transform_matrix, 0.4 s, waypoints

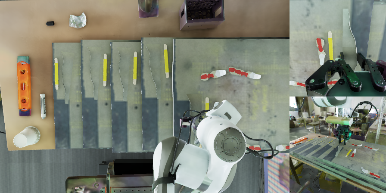R 484 -178 177, 0 -1 -100, 0 100 -1, 38. Camera 614 9 1046, -6 -1 -100, 2 -100 1
matrix: -1.000 0.003 0.002 0.484 0.003 1.000 -0.011 -0.178 -0.002 -0.011 -1.000 0.177; gripper: 0.038

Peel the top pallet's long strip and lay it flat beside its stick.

matrix: -1.000 0.020 -0.007 0.496 0.020 1.000 -0.002 -0.191 0.007 -0.002 -1.000 0.143; gripper: 0.000
